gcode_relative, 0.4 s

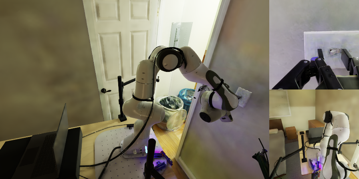R -667 58 234, -98 -22 2, 1 1 100, 35. Camera 206 543 759, -23 -82 -53, -96 27 0

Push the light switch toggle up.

G91 G1 X-6.5 Y-0.6 Z2.9 A-0.2 B0.1 C0.0 S35.2
